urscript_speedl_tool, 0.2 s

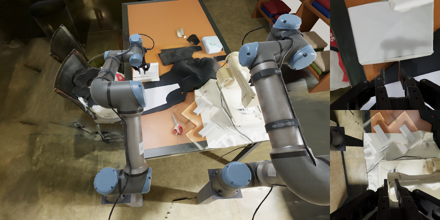R 418 654 578, -1 100 0, -11 0 99, 15. L -188 959 962, 0 100 9, 100 0 -6, 32. Camera 1074, -1 84 54, 100 2 0

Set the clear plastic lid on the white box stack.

speedl(in_tool([0.000, 0.000, 0.000, 0.00, 0.00, 0.00]), a=5) # right
rq_move(209) # right
speedl(in_tool([0.145, -0.092, 0.068, 0.04, 0.02, -0.34]), a=5) # left
rq_move(210) # left
